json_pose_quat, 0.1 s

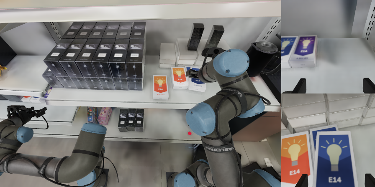R 420 -331 703, 61 -12 -79, -20 -98 0, 87. L 376 676 424, 85 0 -53, 0 -100 1, 88. Camera -57 -76 1187, 60 6 -80, 5 -100 -3
{"right": {"position": [0.420, -0.331, 0.703], "rotation": [0.030, 0.941, -0.094, 0.325], "gripper": 0.087}, "left": {"position": [0.376, 0.676, 0.424], "rotation": [0.003, 0.875, 0.000, 0.484], "gripper": 0.088}}

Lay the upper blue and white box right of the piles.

{"right": {"position": [0.422, -0.331, 0.700], "rotation": [0.030, 0.941, -0.094, 0.324], "gripper": 0.088}}
